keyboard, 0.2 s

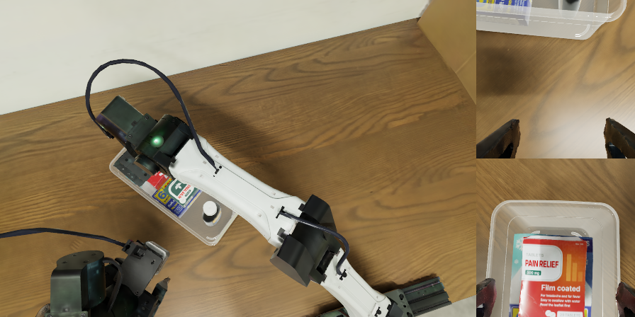R -204 617 255, -40 87 29, 59 0 81, 78. L -162 616 8, 25 87 42, 87 -1 -50, 54. Camera 776, 0 93 37, 100 0 0

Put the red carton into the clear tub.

R> d21 r6 w15 e2
